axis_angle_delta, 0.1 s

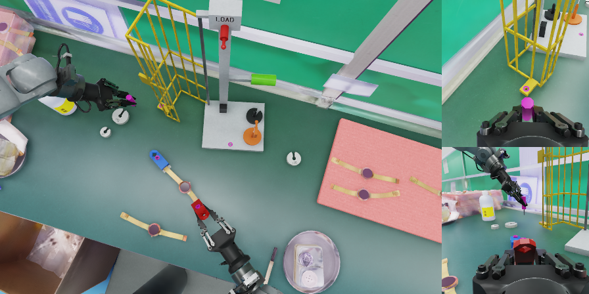R 311 -72 88, 59 79 -17, 80 -60 -3, 31. L 569 226 100, 30 -57 -77, -88 -47 0, 17. Camera 295 -137 997, 23 7 -97, 28 -96 0

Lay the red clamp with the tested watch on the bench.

right position: -0.1 0.2 -0.4; rotation: -0.85 0.09 0.52 0.2; gripper: 2.9
left rotation: -0.08 0.23 0.97 0.1; gripper: 0.0
